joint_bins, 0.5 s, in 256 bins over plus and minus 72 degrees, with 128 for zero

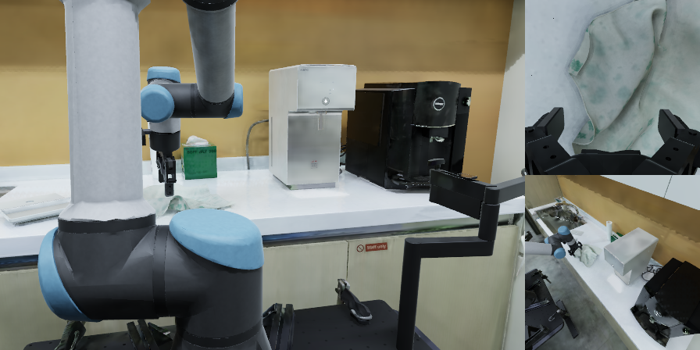R joints -188 -79 113 -133 -87 -108, 561 67 69, 18 3 -98, 97 17 18, 85. Camera -484 56 326, 95 -23 -22, -23 -97 0

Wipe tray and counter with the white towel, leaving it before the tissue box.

128 133 131 120 128 128 254
